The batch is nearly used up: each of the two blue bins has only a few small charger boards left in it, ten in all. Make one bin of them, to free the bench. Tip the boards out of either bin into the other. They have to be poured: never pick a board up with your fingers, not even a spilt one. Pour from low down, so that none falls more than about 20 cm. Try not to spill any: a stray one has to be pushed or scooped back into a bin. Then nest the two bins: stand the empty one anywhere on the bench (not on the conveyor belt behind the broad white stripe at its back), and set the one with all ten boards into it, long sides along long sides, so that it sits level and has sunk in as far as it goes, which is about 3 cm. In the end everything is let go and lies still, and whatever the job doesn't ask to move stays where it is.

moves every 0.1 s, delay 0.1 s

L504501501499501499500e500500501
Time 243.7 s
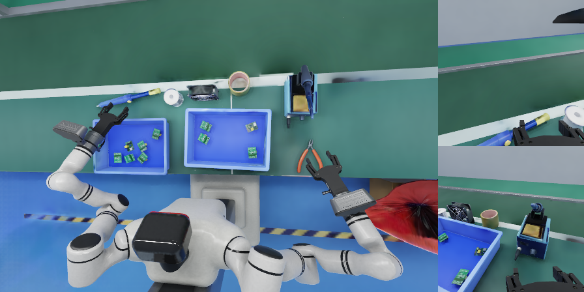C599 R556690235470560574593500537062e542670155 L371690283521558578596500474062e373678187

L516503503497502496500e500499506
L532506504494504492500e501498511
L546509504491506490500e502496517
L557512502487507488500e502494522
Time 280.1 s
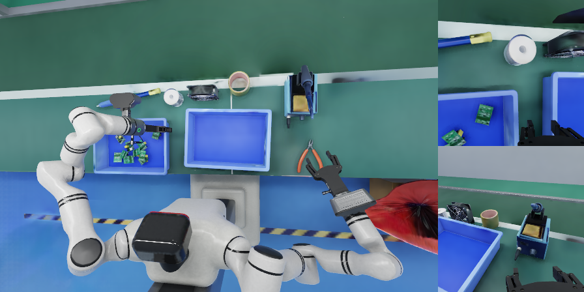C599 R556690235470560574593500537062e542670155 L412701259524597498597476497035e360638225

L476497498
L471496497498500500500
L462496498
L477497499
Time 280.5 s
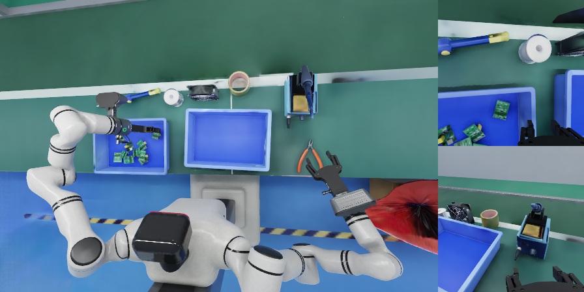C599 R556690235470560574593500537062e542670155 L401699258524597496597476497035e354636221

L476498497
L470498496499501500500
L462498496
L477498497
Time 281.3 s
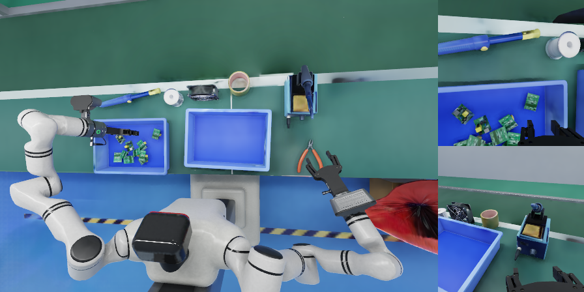C599 R556690235470560574593500537062e542670155 L380699255524597495597476497035e346633213

L477500495
L471499494
L464500492499498501500
L478499494
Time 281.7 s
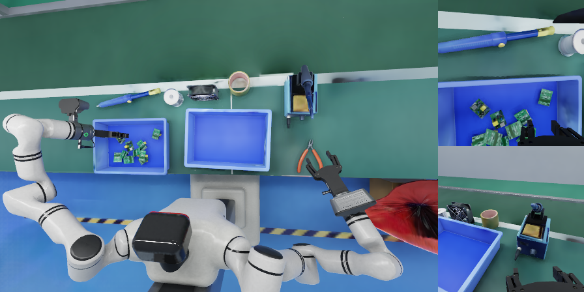C599 R556690235470560574593500537062e542670155 L367699253523597494597477498035e342631208

L478499493
L471500492
L464501489501498501500
L478500494
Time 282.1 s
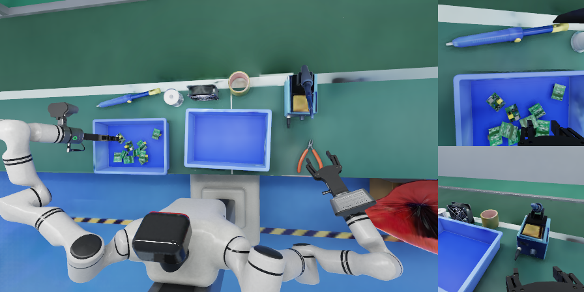C599 R556690235470560574593500537062e542670155 L356699249523597494597477499035e339630204

L477501494
L471501493
L464502489
L478500495
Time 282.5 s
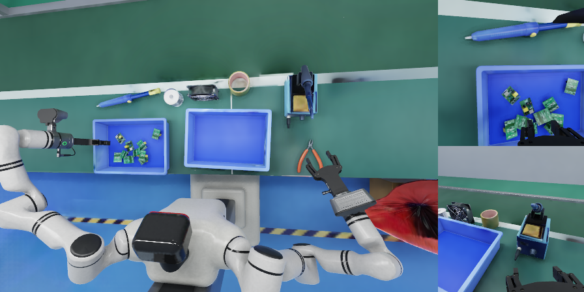C599 R556690235470560574593500537062e542670155 L345700245523597494597477499035e337628199

L479502494502498502500
L473503491503499501500e493495485
L465505485
L478502492
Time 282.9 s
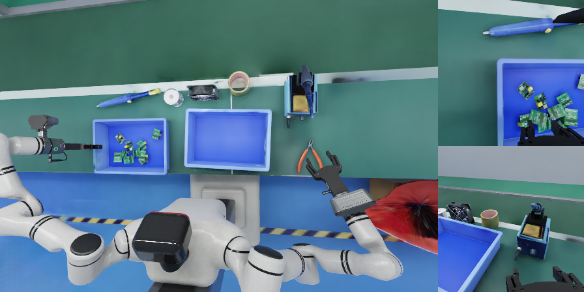C599 R556690235470560574593500537062e542670155 L334701240522598496598478499035e335627195

L482506493502499502500
L479510492502500502500
L478511489
L482508493502499501500
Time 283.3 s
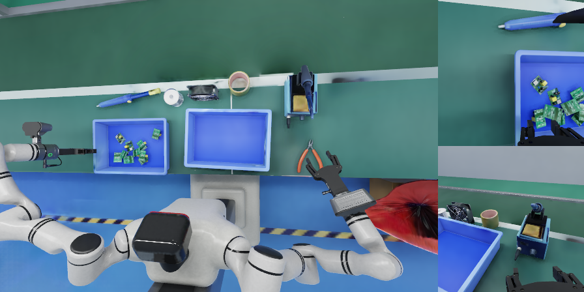C599 R556690235470560574593500537062e542670155 L326704236520598498598480500035e334627192

L487506495
L491507497
L494508499
L496509499
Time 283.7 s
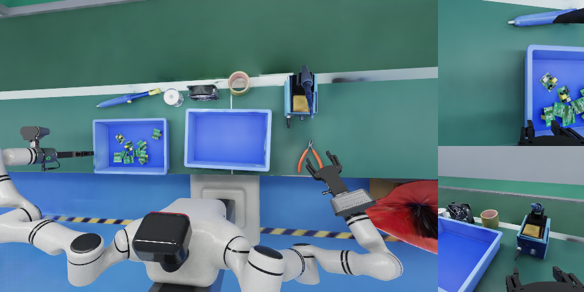C599 R556690235470560574593500537062e542670155 L323707235520598499598480500035e333627191

L497508499
L497506499
L497506499
L496507499501499501500
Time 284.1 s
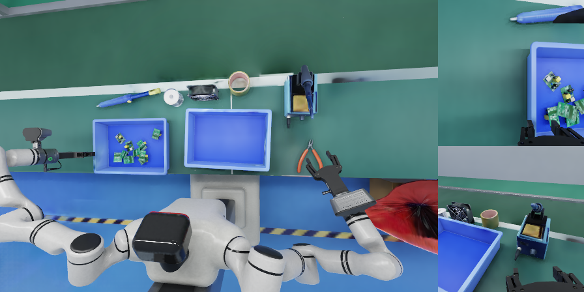C599 R556690235470560574593500537062e542670155 L322709234520598499598480500035e333629190

L497506500
L499503500
L500501502
L499500502
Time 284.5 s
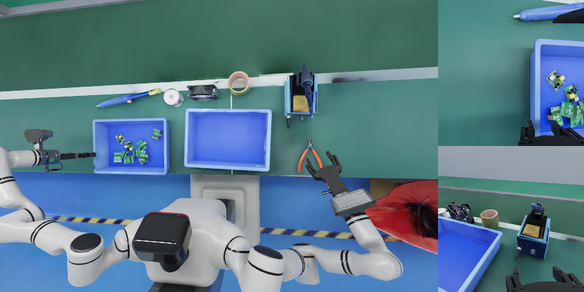C599 R556690235470560574593500537062e542670155 L321711233519598499598481501035e333629189

L499500502
L500500503
L500500502
hold
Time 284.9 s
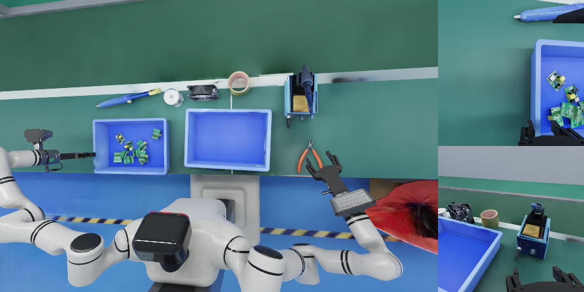C599 R556690235470560574593500537062e542670155 L321711233519598500598481501035e333630189

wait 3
L503512500
L505522500
L505525498
L504520498
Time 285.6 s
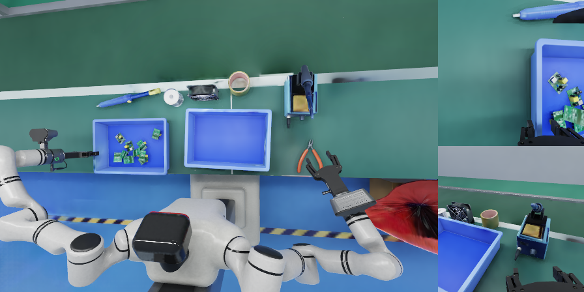C599 R556690235470560574593500537062e542670155 L322717234519598501598481500035e334633189

L503516498
L502513498
L501510498
L501508498
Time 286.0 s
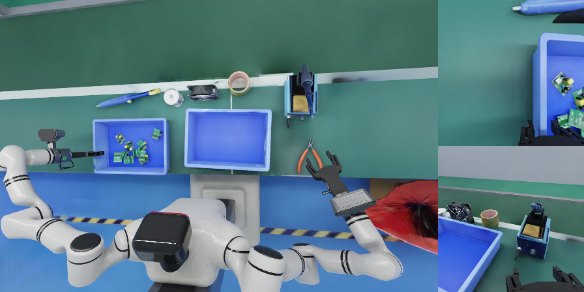C599 R556690235470560574593500537062e542670155 L323722234519598501598481500035e334636189

L500508498
L500508498
L501507498
L501507499
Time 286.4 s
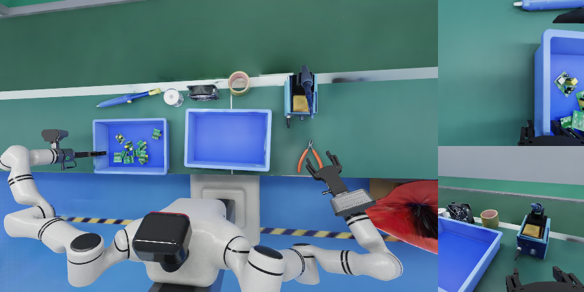C599 R556690235470560574593500537062e542670155 L324725234519598501598481501035e335637189

L500505498
L499502498
hold
hold
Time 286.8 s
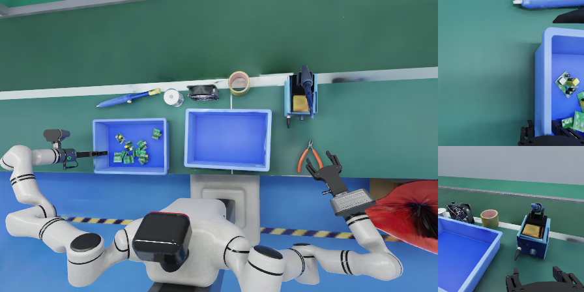C599 R556690235470560574593500537062e542670155 L324726234519598501598481501035e335638189

hold
L500500499499500500465
L500500499499500500465
L500500499500501500478
L500501498
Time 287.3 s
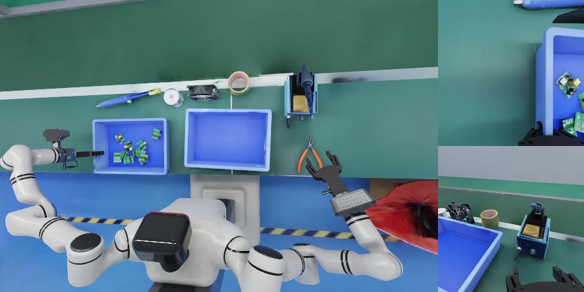C599 R556690235470560574593500537062e542670155 L324726234519598500598481501004e335638190

hold
hold
L501490501
L500480501
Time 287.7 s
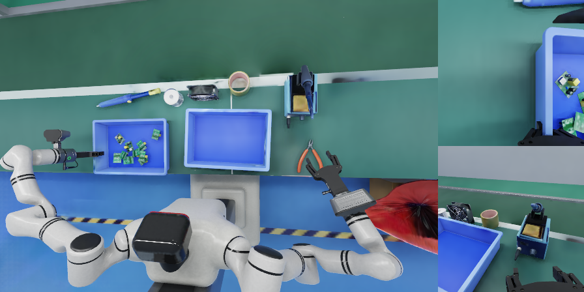C599 R556690235470560574593500537062e542670155 L324726234519598500598481500004e335636189

L502466501
L503458501
L508466504499501500496
L513477506
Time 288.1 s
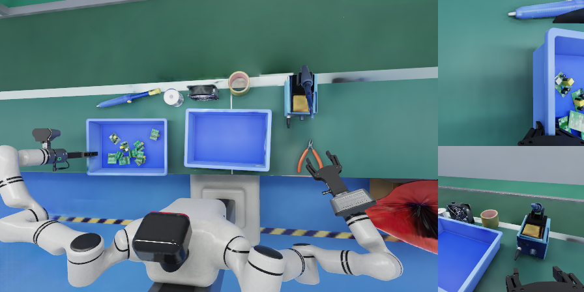C599 R556690235470560574593500537062e542670155 L325712234518598499598482500006e333632188

L512489506
L505495502
hold
hold
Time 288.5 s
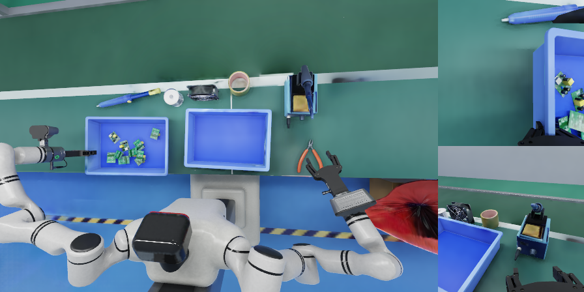C599 R556690235470560574593500537062e542670155 L327710235518598499598482499006e333630189

hold
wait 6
L509494504500500498495
L518488507500500496495
L527483512501501495495
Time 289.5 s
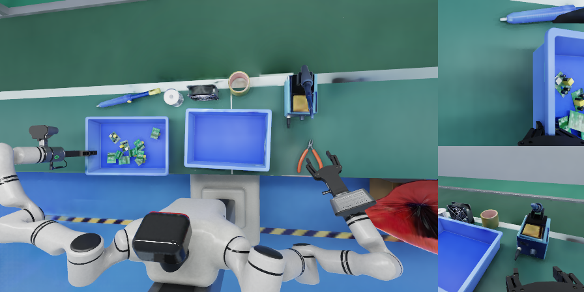C599 R556690235470560574593500537062e542670155 L331707236521598498598479500006e333629190

L529482511501501495495
L528483510501501495495
L529485510501501496495
L531486511501501497495
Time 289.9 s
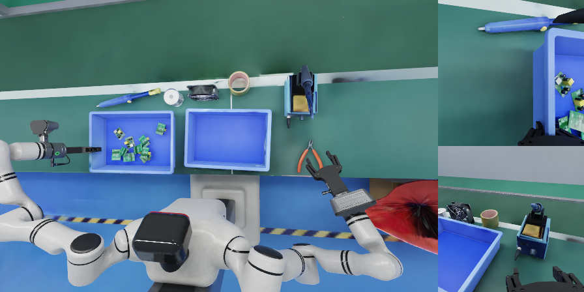C599 R556690235470560574593500537062e542670155 L343700240527596499596473500006e334628192

L532487511501501496495
L532489510500501496495
L534490509500501497495
L534491509500502498495
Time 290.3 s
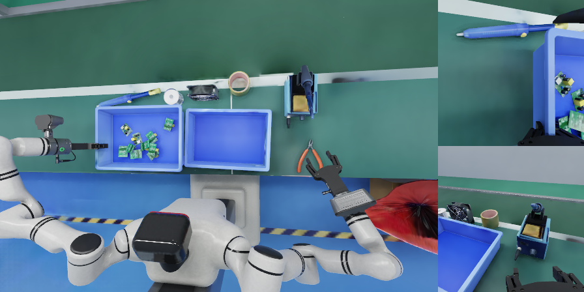C599 R556690235470560574593500537062e542670155 L354696244531595499595469500006e335628194

L535492508
L536494508500502498495
L535494507500502497495
L535495506
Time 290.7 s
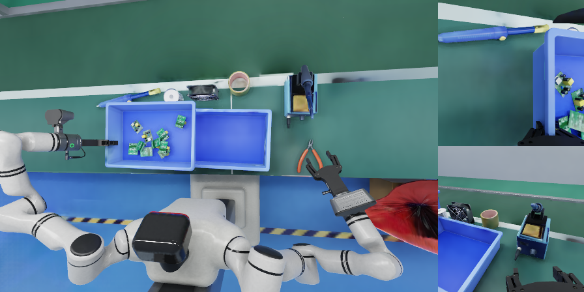C599 R556690235470560574593500537062e542670155 L369692247533594498594467499006e337629200

L537496506500502499495
L535497506
L536497506
L538498505500501499495
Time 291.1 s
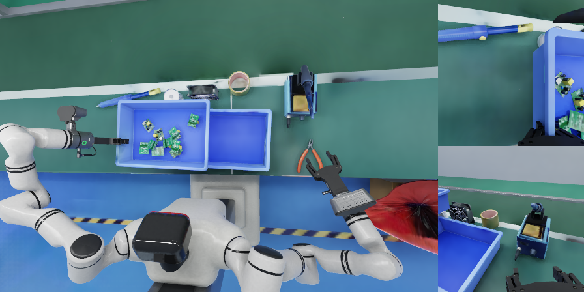C599 R556690235470560574593500537062e542670155 L382691248533594496594467499006e340630205

L536498506
L536498505
L539499504502501500495
L536499503
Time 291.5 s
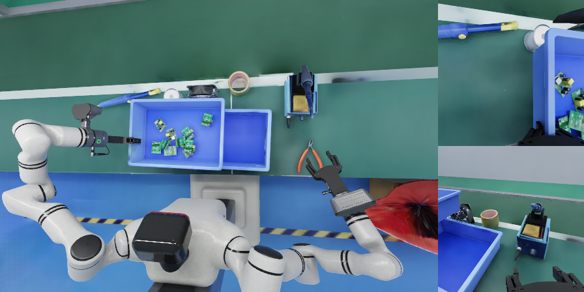C599 R556690235470560574593500537062e542670155 L396691248532594495595467499006e344631211

L536499503
L537501502
L537501502502501499495
L537502501
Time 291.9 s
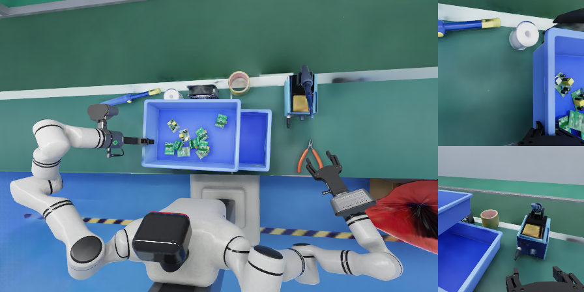C599 R556690235470560574593500537062e542670155 L409691247532595495595468498006e350633217

L539503500503500500495
L538503499
L536505499503501499495
L532508499
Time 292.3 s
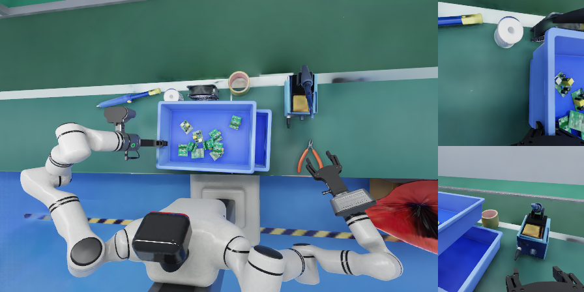C599 R556690235470560574593500537062e542670155 L422693245530595497595470498006e356634223

L528508499
L524506500
L519504501
L515505502502500499495
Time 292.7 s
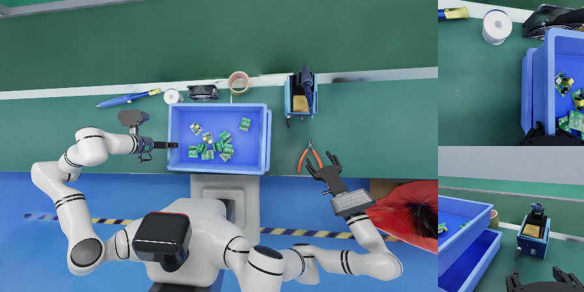C599 R556690235470560574593500537062e542670155 L429696243530595497595470497006e361637226

L512506502
L511505502e506510500
L511504503502500498495e505509500
L509505502
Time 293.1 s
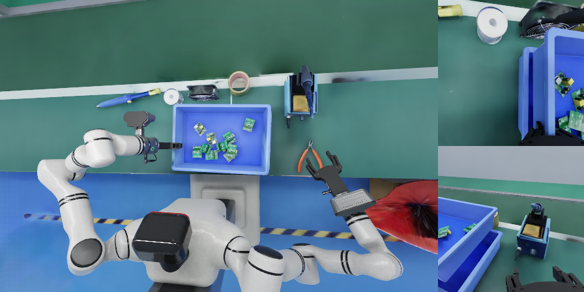C599 R556690235470560574593500537062e542670155 L432699243530596498595470497006e363639226

L508505501
L509504502
L508503503
L507501503
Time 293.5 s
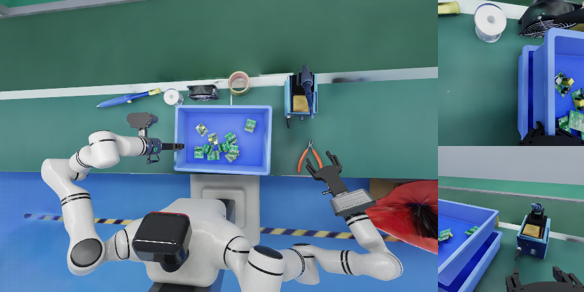C599 R556690235470560574593500537062e542670155 L433701243529596498596471497006e364640226

L506500503
L505499504
L505499504
L506499504
L504500502
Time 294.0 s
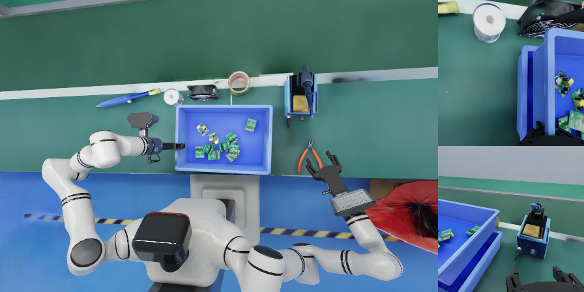C599 R556690235470560574593500537062e542670155 L434701243530595499595470498006e364640226

L502500501
hold
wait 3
L501511500501501499495
L501519499
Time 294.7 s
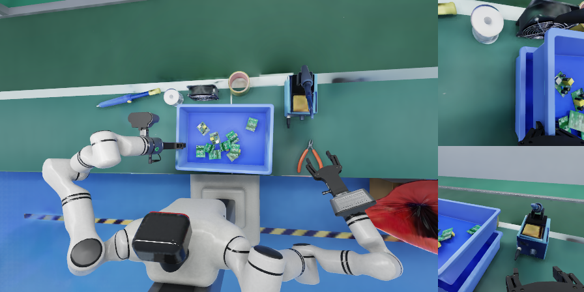C599 R556690235470560574593500537062e542670155 L435702244531595500595469496006e364642226

L500516497
L501512499
L501513500
L500513499
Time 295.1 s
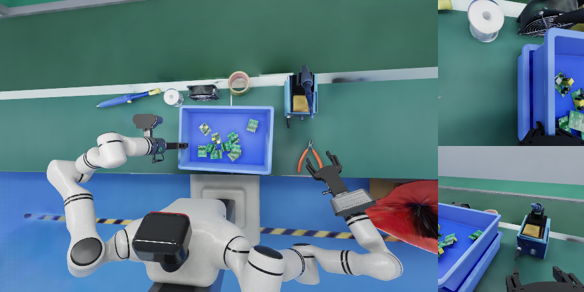C599 R556690235470560574593500537062e542670155 L434709243531595500595469496006e363645224

L500510500
L501507500
L500507500
L500507499
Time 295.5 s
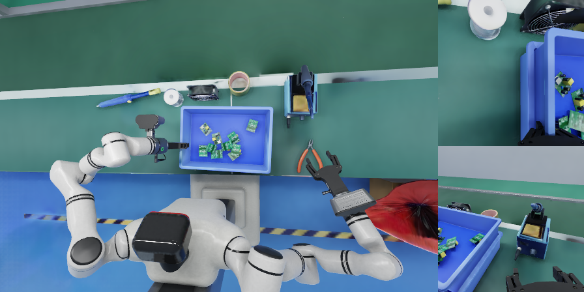C599 R556690235470560574593500537062e542670155 L434712244531595500595469496006e363647222

L500507499
L501506499
L501504500
hold
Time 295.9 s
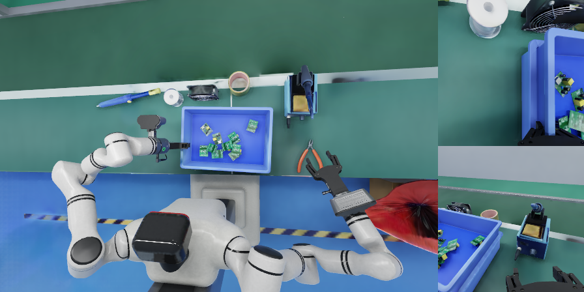C599 R556690235470560574593500537062e542670155 L434714243531595500595469496006e363648222

hold
hold
hold
L500500499500501500531
L500500499500501500531
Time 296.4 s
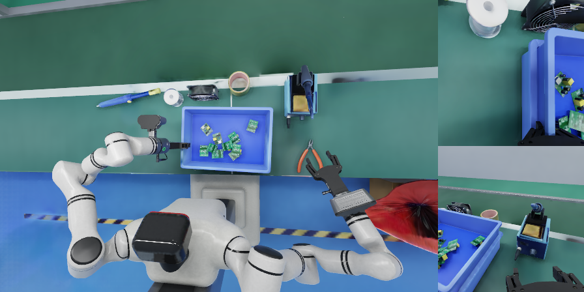C599 R556690235470560574593500537062e542670155 L435714244532595500595468496013e364649222

L499500499500500501523
L494503499499500502506
L492504499
L492504499
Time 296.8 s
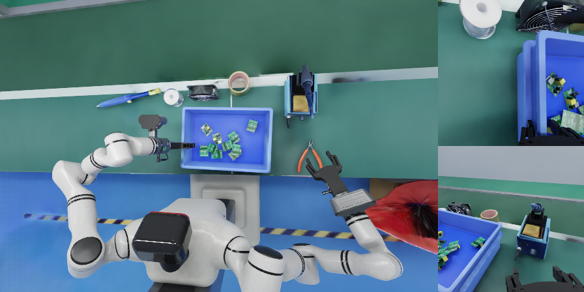C599 R556690235470560574593500537062e542670155 L437713244534594500594466495034e364648222

L492504499
L488491499
L483478499
L480461500
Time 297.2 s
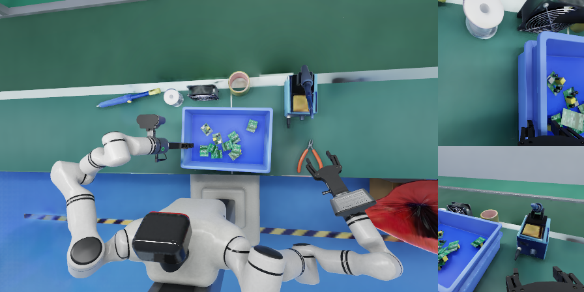C599 R556690235470560574593500537062e542670155 L435708244534594500594466495035e362645223

L477452500
L483471500
L489494499500500503500
L493503498
